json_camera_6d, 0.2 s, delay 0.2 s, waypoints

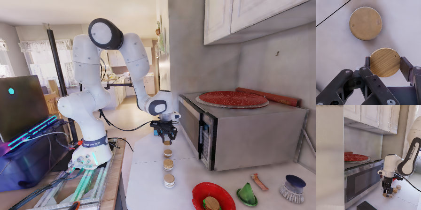R 61 243 838, 6 95 30, -87 -10 48, 50. Camera 523, -5 -96 -28
{"arm": {"position": [0.061, 0.243, 0.838], "rotation": [-0.483, 0.293, -0.825, -0.874, -0.101, 0.475], "gripper": 0.050}}

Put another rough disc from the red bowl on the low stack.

{"arm": {"position": [0.053, 0.262, 0.695], "rotation": [-0.818, 0.200, -0.539, -0.573, -0.211, 0.792], "gripper": 0.035}}
